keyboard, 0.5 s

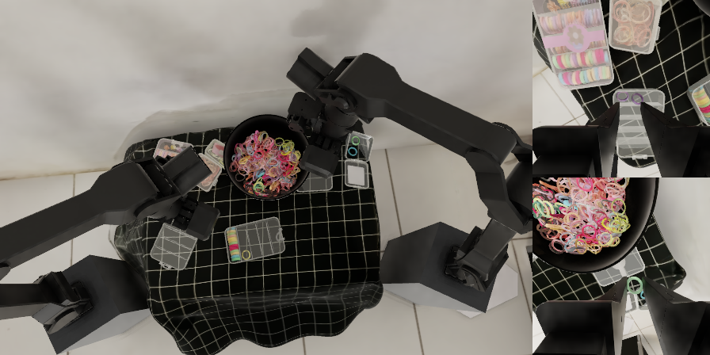R 115 730 279, -7 100 3, 38 0 93, 14. L -181 770 147, 1 100 10, 91 3 -40, 25. Camera 829, 0 96 27, 100 0 0

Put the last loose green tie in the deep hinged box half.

R> d24 f13 w3 l1 x6 L> d2 f2 k1 j1
